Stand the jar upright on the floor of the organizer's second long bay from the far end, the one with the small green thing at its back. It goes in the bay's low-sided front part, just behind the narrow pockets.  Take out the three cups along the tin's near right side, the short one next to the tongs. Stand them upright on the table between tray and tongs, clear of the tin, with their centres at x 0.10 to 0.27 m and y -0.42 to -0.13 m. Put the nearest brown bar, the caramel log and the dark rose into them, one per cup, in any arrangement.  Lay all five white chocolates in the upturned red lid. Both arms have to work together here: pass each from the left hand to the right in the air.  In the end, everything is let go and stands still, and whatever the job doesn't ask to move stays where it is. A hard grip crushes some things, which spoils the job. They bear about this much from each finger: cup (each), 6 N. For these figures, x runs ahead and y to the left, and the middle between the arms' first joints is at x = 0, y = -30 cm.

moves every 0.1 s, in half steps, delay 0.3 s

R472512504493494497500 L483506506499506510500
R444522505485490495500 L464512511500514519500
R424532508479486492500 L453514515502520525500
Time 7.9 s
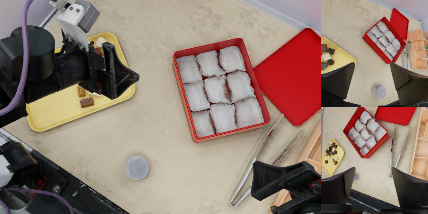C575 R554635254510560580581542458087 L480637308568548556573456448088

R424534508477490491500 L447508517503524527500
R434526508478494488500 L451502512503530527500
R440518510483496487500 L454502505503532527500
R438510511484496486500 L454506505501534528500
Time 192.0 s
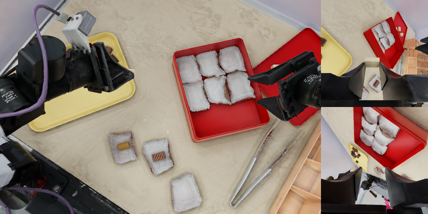C575 R551648299465580549540560431054 L482651311570546554569436466034

R410460493507490552500 L558416468535520454500
R418460493509490551500 L552418470532518456500
R426460495508490547500 L547426473529518460500
R425466490507490548500 L545436467529518463500
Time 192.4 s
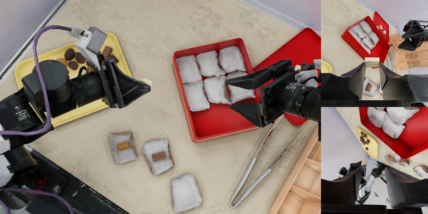C575 R536645296445569547524568431054 L492647302584525548550431447034

R438472492505488537500 L535450473523514469500
R445472492505488535500 L527448476522512472500
R452474492506490532500 L523446481521510473500
R454480487505490530500 L524452478520512476500
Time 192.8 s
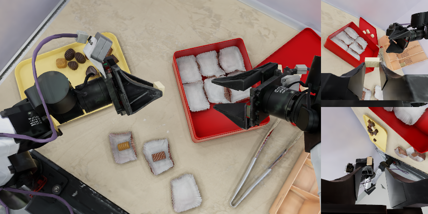C575 R528642295434558549513572432054 L499642298590509542536431438034

R454480487504488528500 L519460478518510477500
R458478489504488526500 L518464479518510479500
R460480490504488526500 L515464479518510479500
R463486486503488524500 L516462480519510481500
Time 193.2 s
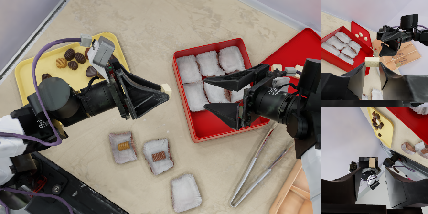C575 R524640295429551549506574432054 L502638296592500539528431433034

R462486484503488524500 L515464479517510482500
R467486485503488519500 L510470482516508485500
R473488487503488517500 L505474485514506489500
R478490488503488512500 L503476489512504490500
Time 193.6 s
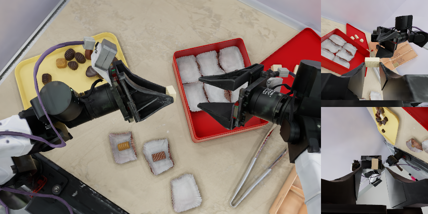C575 R520638295426545549501574433054 L504636294593493536522432430034

R480494487503488512500 L502480492512504493500
R481496486500488512500 L502482492512504493500
R481496486500488512500 L502482492512504493500
R483498487499490510500 L502484492510502494500
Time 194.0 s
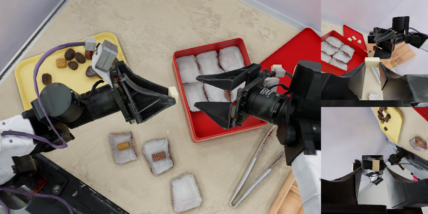C575 R519637295425543550499575434054 L505635293593491534519433429034

R486500490500492507500 L501490494507502496500
R491502494499494506500 L501494497
hold
hold
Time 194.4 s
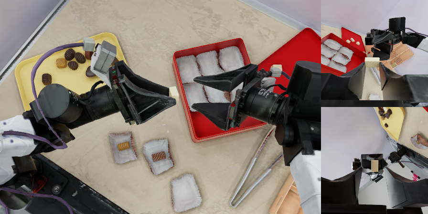C575 R517636294422540547499575434054 L505633292594487533517435426034

R502506503 L499504503
R502506503 L498504501
R503506505 L498504501
R502506503
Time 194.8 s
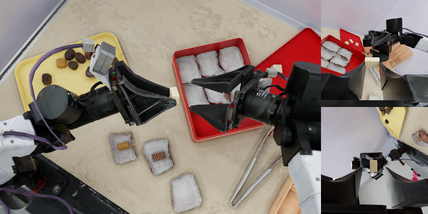C575 R516636293419538546498575434054 L506632292594485532515436425034

R502506503
R502506503
R502506503
R502506503
R502504503
R502502503
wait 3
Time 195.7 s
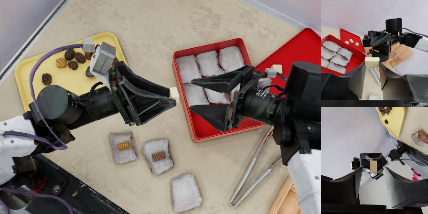C575 R516636293419538545498575434054 L506633292594485532516436425034

hold
hold
hold
hold
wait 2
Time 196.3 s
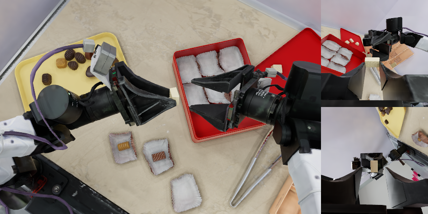C575 R516636293419538545498575434054 L506633292594486532516436425034

L515496502
L530496502
L532496506
L537488510
L535472514504496491500
L535466514505496490500
L532466513505496490500
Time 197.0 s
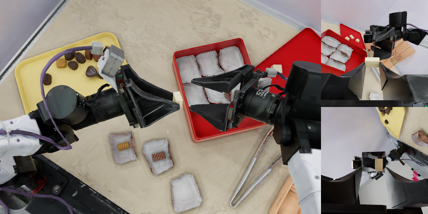C575 R516636293420538545498575434054 L508637291595491530517435426034

L527464513507494489500
L527462513506494487500
L529462512506494487500
R495498496 L531460511507496489500
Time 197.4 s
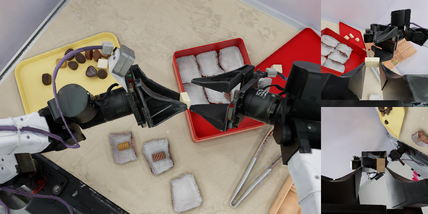C575 R517636293420539546498575434054 L511638291595492530518435426034

R491496494 L524460508507498489500
R489494493 L521458508509498487500
R486494492 L519458507509498487500
R486494492 L519458507509498487500
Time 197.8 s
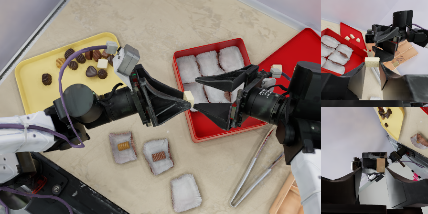C575 R519637294421540548498575434054 L513639292595492531519434427034

R486496492 L518458505509498487500
R485494491 L518458505509498487500
R485494491 L518458505509498487500
R485494491 L518458505509498487500
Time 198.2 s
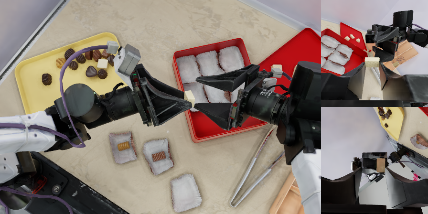C575 R519637294422540548498575434054 L514639292595492532519434427034

R486496492 L506456506509498487500
R486494492 L498456504509498487500
R486494492 L495456503509498487500
R485496491 L488456503507498489500
R487498491 L483462503507498489500
R500498496 L482472502505498492500
R510500501 L485488502
R510502501500504500512 L484494505
R507502500500504500512 L483496506
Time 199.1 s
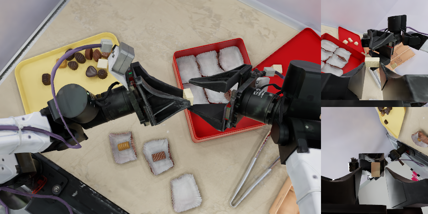C575 R515636293419539545499575434054 L512634292594487531516435426034

R507502500500504500508 L485500507
R507502500 L492498505
R508500502 L496500505
R507496503 L499502506
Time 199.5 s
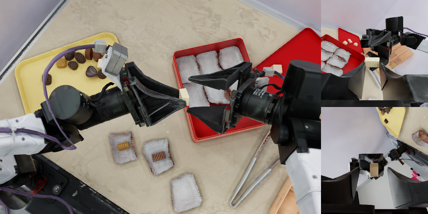C575 R515636293419538544499575434065 L510633291594486531515436425034

R504494502 L499502506
R500496500 L499500506
R500496500 L499500506
R499496498 L498500504
